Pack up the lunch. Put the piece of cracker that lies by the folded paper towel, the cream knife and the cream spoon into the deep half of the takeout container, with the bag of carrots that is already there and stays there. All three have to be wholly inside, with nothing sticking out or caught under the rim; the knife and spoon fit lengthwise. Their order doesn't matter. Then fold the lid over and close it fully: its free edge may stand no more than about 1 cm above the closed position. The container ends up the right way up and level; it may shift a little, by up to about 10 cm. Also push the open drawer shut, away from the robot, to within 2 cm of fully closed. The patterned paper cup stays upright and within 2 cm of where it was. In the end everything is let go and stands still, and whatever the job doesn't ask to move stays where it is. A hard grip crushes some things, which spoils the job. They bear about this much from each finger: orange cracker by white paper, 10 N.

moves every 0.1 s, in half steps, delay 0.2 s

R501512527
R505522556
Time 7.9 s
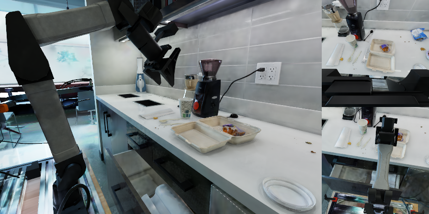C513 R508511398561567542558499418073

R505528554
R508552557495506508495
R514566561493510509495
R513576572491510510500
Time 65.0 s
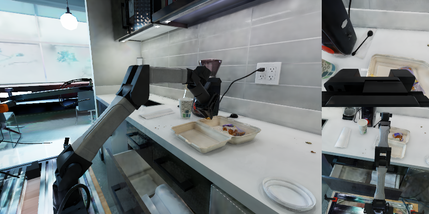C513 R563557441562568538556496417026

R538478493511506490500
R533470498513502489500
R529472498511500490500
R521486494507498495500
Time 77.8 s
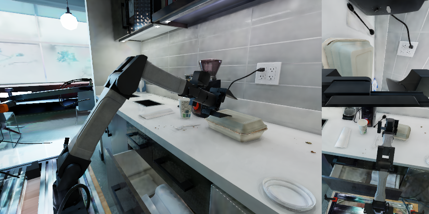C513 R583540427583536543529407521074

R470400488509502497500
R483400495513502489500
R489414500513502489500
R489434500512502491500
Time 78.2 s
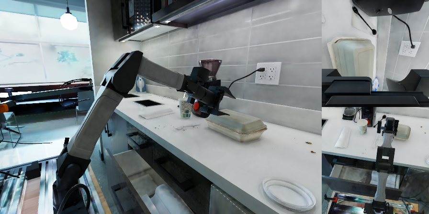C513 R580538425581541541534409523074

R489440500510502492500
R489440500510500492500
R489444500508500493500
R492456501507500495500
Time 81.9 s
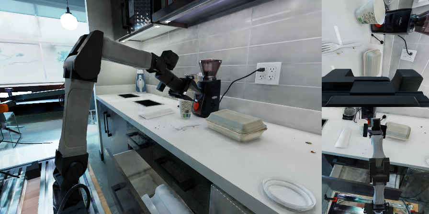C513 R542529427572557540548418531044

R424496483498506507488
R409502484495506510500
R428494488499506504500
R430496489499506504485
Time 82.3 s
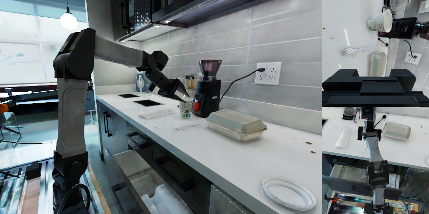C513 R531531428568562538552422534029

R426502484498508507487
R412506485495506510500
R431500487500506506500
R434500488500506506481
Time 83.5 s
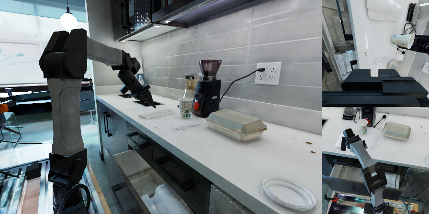C513 R494540431553580529567440544000

R439530497497506510500
R425540500494504513500
R441538500493504511500
R442544498493506511500
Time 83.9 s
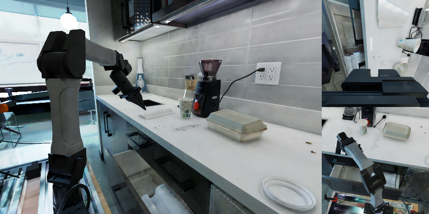C513 R483543432548583528570445545000

R438548499494506513500
R426556501491502516500
R439550497492502514500
R441554496490502514500
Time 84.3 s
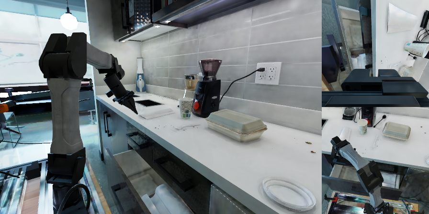C513 R475548433544586525573449546000

R438560495491504516500
R428570494489502517500
R442560492490502514500
R444562493490502514500
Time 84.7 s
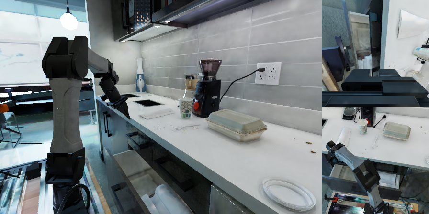C513 R465554435539589522576455548000

R447566494493502515500
R438578495491502516500
R449566493492502514500
R453568494492502514500
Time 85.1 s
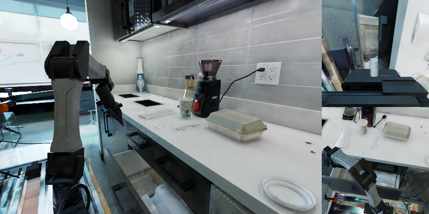C513 R456564436532593517578464550000

R455572493493502515500
R450584493491500516500
R457572488490500514500
R461574487490500514500
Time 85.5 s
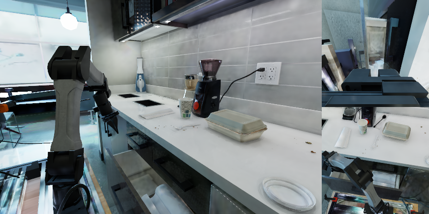C513 R449574437526595514581470551000

R466574489492500514500
R467576486491500512500
R470572481491500510500
R477550483493500509500
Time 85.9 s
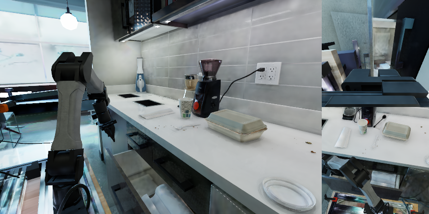C513 R444586437520597511582477552000

R482540485496500506500
R487536488498500505500
R488538485
R489538483495498504500
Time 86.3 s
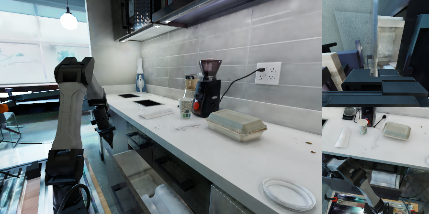C513 R441593437517598509583481552000

R489534483495498504500
R488530485
R488528485
R488528485
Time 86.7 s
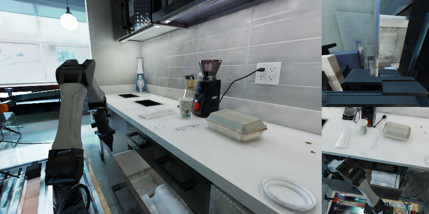C513 R440597437516598508583482552000

R490526484
R493520486
R495514485
R495512487
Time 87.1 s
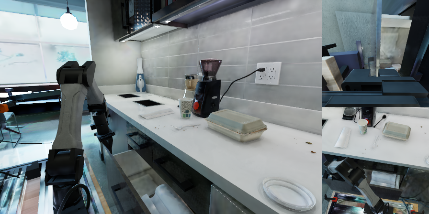C513 R440600437515599508583483553000

R495512487
R495512487
R493508488
R495504493
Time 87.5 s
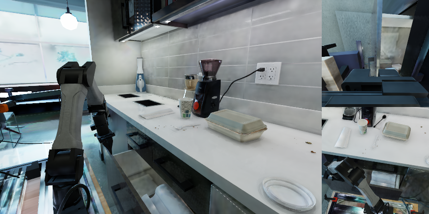C513 R440600436515599508583483553000

hold
hold
hold
hold
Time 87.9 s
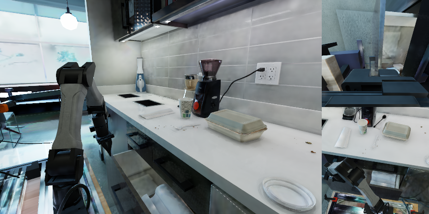C513 R439602435515599507583484553000

R497516499
R495534498
R495560493
R496580489494500500500
R499574485492500501500
R502574489494500500500
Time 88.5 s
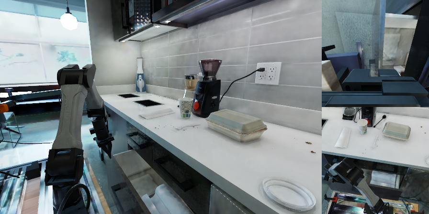C513 R438607436514599510583483553000

R503576497
R503560497
R512560493496500495500
R521560505501500491500
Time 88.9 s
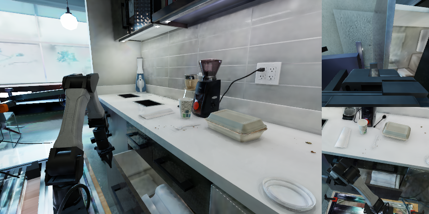C513 R438620435514599509583484553000

R534546517508500482500
R548524521511500471500
R562504530518500462500
R573496535520500455500
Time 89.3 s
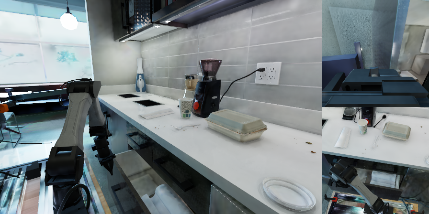C513 R439630436516598511583480552000

R579496529518500449500
R587496534520500444500
R598494541525502440500
R606490544524504438500
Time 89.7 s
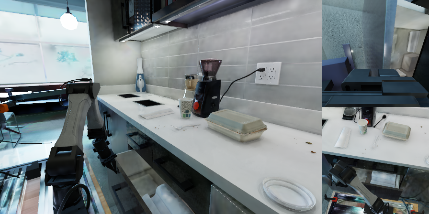C513 R443630441529594521579465550000

R611482540523504434500
R608480539521504435500
R602478535520506437500
R597478533519506440500
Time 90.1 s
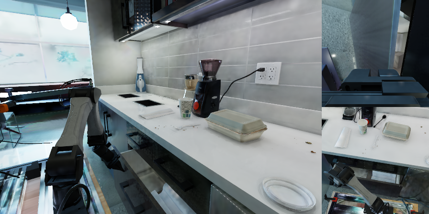C513 R453632449551578537567437540000

R590478531517506441500
R587478528512506440500
R583478529511508443500
R581478530510508445500
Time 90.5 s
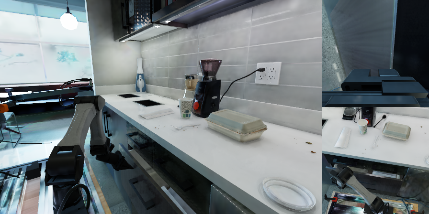C513 R462632455566558548551419528000

R575478526506510451500
R568478522501510457500
R557478517495510468500
R550478514492510477500
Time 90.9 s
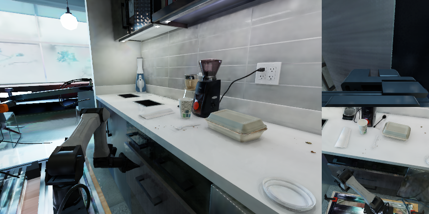C513 R471633460578532555529405514000

R545478513493510486500
R543482514498508488500
R538482512498508490500
R536482510499508492500
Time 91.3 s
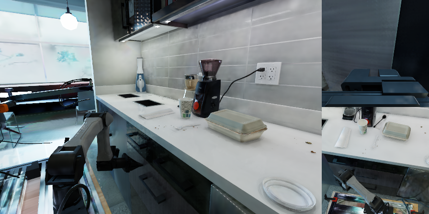C513 R475632462580527554521404516000

R516482496497510497500
R498482484496510501500
R482480473488510515514
R467468474489510528508
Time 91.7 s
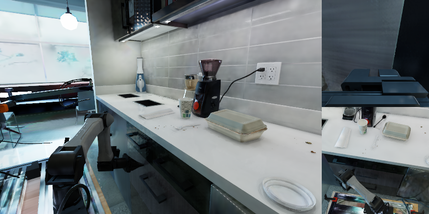C513 R476633461580527553520404519000

R452446492499508539540
R444436510508508544535
R460448523517506534528
R462460518514506533534
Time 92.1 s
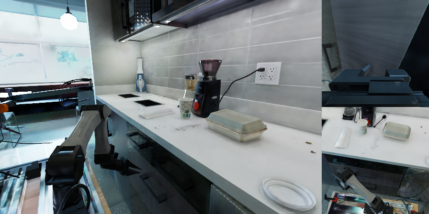C513 R472633451578547541532413539029

R465472502503504531526
R464470496498504530515
R471468513506502523500
R473468518508502521500
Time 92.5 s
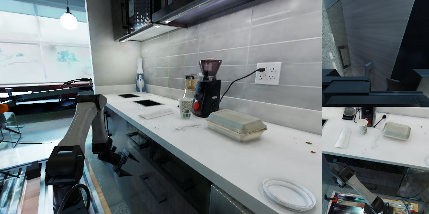C513 R467630449571560537546421540075

R475470513504502518500
R476474509502500516500
R477472513504500516500
R479470512502500516500
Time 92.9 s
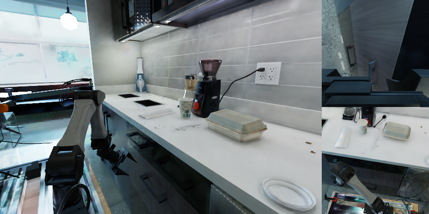C513 R463629447565567535554427541074

R479470512502500516500
R481470513503500514500
R485472518505500509500
R490472519507500506500
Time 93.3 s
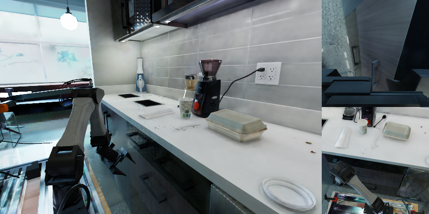C513 R461628446560573532559432543074

R494474517508500504500
R494472519507500502500
R496470518507500502500
R497470520507500502500
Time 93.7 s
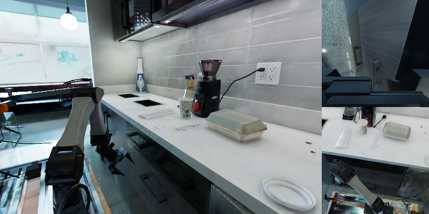C513 R460629446558575531561434543074

R498474518506500500500
R498484511
R499494504
R499498504
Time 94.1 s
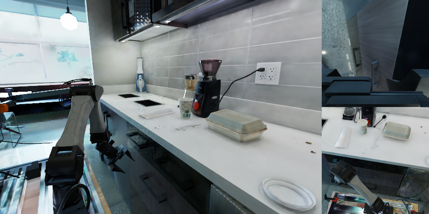C513 R459625448558574534562433541074

R502498506
R501498504
R501498504
R502498506
R501498504
R501498504
hold
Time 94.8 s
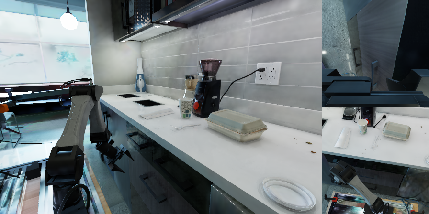C513 R459625448558574533562433542074

hold
hold
hold
hold
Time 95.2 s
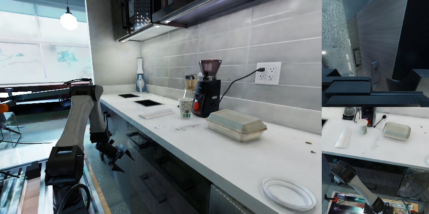C513 R459625448558574534562433541074

hold
hold
hold
hold
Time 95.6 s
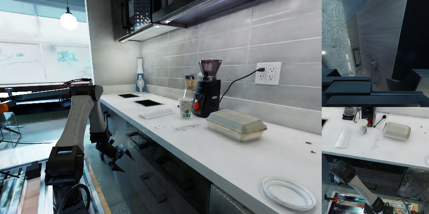C513 R459625448558574534561433541074

hold
hold
hold
hold
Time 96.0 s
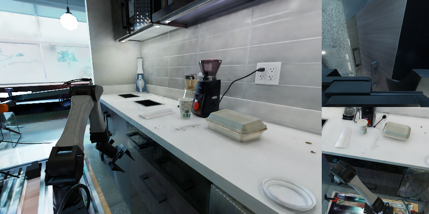C513 R459625448558574534561433541074

done
